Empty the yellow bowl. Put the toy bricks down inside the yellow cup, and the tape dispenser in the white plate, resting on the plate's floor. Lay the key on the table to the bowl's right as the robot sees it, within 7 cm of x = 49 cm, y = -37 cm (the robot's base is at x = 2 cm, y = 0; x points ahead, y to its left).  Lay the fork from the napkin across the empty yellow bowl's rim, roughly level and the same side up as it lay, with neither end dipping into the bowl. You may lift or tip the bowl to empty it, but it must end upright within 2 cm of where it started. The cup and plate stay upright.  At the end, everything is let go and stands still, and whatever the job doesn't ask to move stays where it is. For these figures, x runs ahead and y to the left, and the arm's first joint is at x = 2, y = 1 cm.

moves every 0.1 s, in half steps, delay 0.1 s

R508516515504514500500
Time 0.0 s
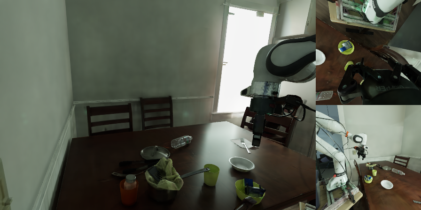C513 R589569391489597477447475419085e665477311

R517532528506528499500
R530560554514552498491
R544582574519570496491
R556600587521582492487
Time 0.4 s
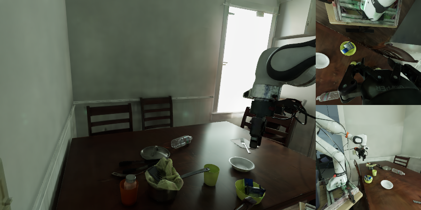C513 R590573395486597482435478427079e663476310

R561608594523588491494
R563610596522592486489
R563612598520592484494
R563614598519592480489
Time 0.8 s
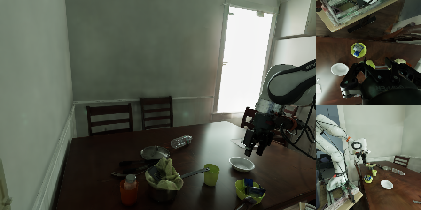C513 R599590410485599502407486466063e651472313

R565616600515592478494
R556626587511578477492
R545634576506564481500
R528622554502542486500
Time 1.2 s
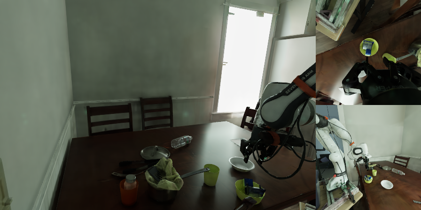C513 R607603421496599513400495503055e638466326

R515604540501524492500
R506568531500512496500
R501536524500506498500
R500512520
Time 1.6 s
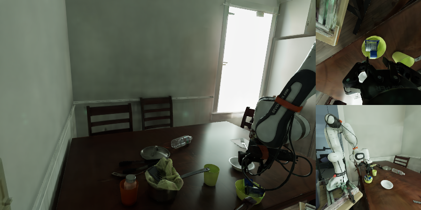C513 R610618425502599513401500517054e627465346

R498498518
R498494516
R499496512
R499496508
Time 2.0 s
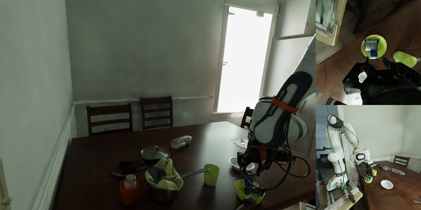C513 R610619426502599513402500517054e626466350

R501498506
hold
hold
hold
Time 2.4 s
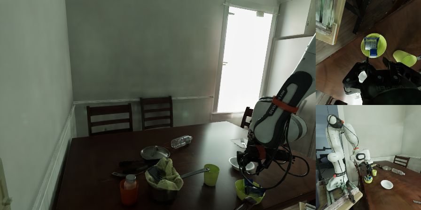C513 R610618427502599513402500518054e626466350

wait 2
R499520506
R500538514
R502554514
R502564514498502498500
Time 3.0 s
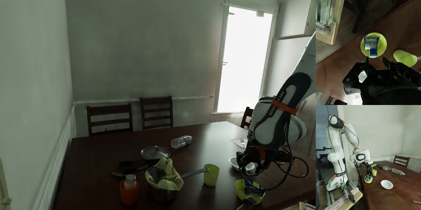C513 R610620428502599514402499517054e625466353

R505560513
R505554513
R505536513500502500460
R503520510500500500460
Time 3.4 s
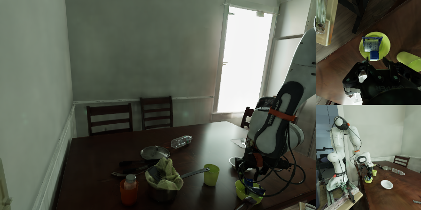C513 R610629429502599513402500518051e622470363

R501508506500500500460
R502502504500500500460
R502498504500500500467
R502498502500500500468
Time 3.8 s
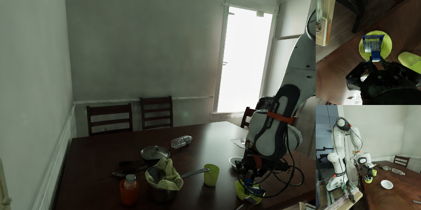C513 R610630429502599513402500518032e622471366

R502498502500500500468
R502498502500500500468
R506474499
R511452495
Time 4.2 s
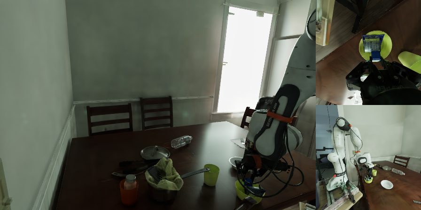C513 R610630430502599513402500519032e622470366

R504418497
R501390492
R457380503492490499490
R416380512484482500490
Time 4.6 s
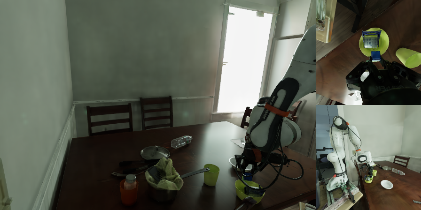C513 R609622432502599514402499519032e623468359

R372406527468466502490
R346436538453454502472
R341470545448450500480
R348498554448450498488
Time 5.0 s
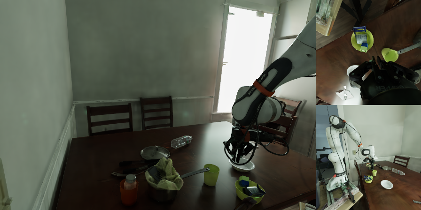C513 R589606437499600498400499501006e622467352

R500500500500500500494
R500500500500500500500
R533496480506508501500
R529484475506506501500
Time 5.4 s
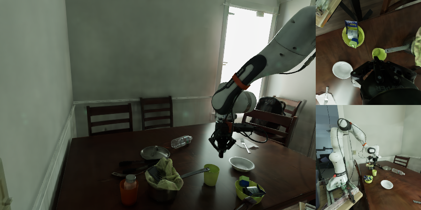C513 R581607441500600491400500492000e617469360

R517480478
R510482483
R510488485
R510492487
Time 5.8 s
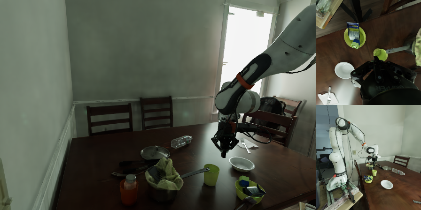C513 R583606440500600492400499493000e619468358

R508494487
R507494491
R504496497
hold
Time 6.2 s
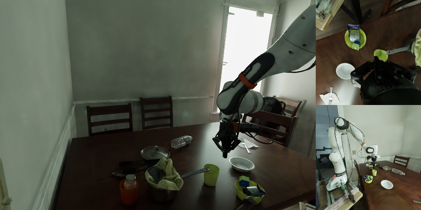C513 R584605438499600493400499495000e620468356

hold
hold
hold
hold
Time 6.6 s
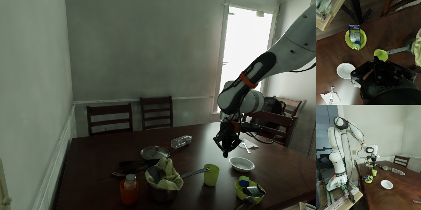C513 R584605438499600493400499495000e620467355

hold
hold
hold
R521506496498508502514
R543512491496514503512
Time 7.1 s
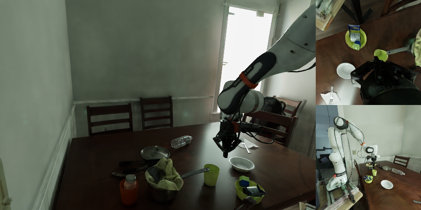C513 R584605438500600493400499495002e621467355

R581518481491526505532
R608522473489536509524
R615534467490540513539
R609542465492538513532
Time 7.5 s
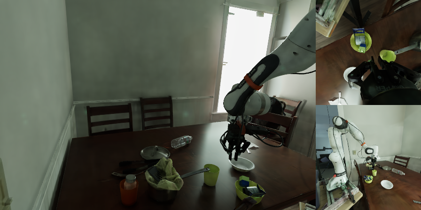C513 R596608437498599489400499508024e622467355

R574548471497524512525
R541552477497514510517
R512538487499506508509
R498526496
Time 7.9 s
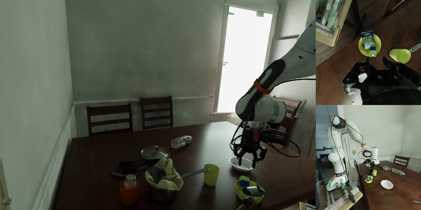C513 R608615433493599488403495522053e624467356

R496514502
R494506503
R494502503
R496502502
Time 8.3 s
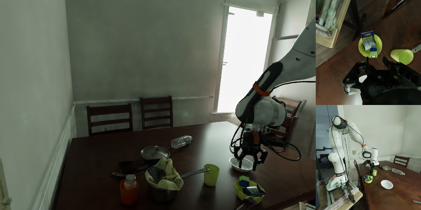C513 R608617432491599487403495523054e624468358

R498502502
hold
hold
hold
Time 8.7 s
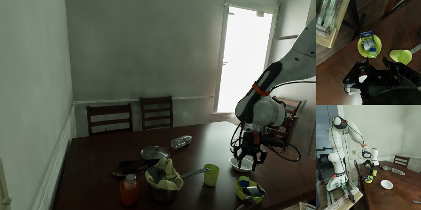C513 R608617432490599487403493522054e624468358

hold
hold
hold
R500522498502494504500
R503544494501490508500
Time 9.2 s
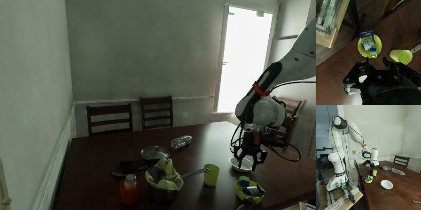C513 R608617432490599488403493522054e623468359

R501556492501492508500
R503562488500494504500
R501556488
R497548490
